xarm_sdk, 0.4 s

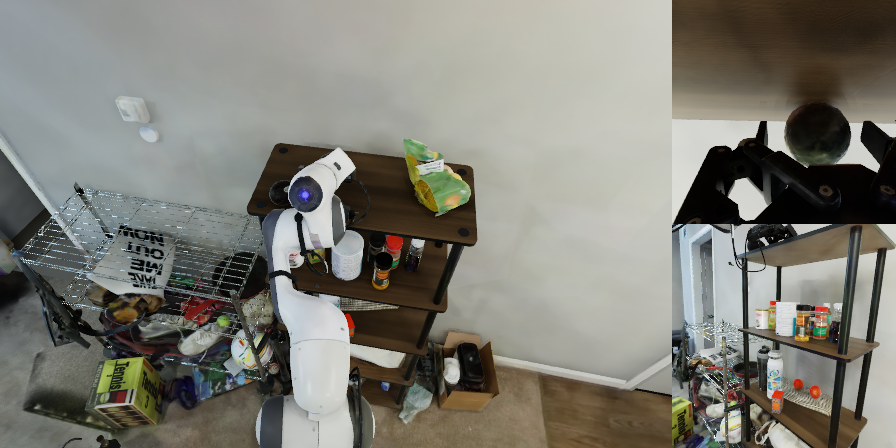R 778 128 729, 83 6 -55, -9 100 -2, 88. Camera -20 -75 1469, 63 15 -76, 23 -97 0
arm.set_servo_cartesian([777.8, 128.0, 728.5, -178.4, 56.5, -173.7])
arm.set_gripper_position(850)

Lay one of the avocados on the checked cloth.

arm.set_servo_cartesian([803.0, 134.2, 726.0, -180.5, 57.6, -174.9])
